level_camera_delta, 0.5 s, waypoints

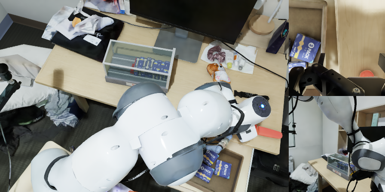R 328 1043 345, -10 99 14, 36 -9 93, 88. Camera 1122, 0 90 43, 100 0 0

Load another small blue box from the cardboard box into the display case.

R521556337483502440499
